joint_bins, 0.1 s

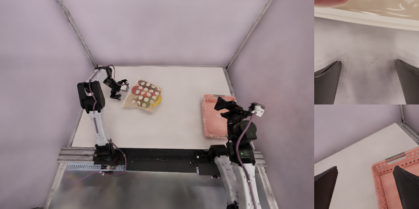R joints 3 12 29 -13 16 24, 224 -326 276, 97 -22 6, -18 -89 -42, 87. L joints 6 132 107 -69 31 114, 437 295 24, -5 -56 -83, -96 24 -11, 87. Camera -122 16 838, 50 2 -87, 2 -100 -1

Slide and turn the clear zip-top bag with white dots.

128 128 128 128 128 128 255 128 128 128 128 128 128 255
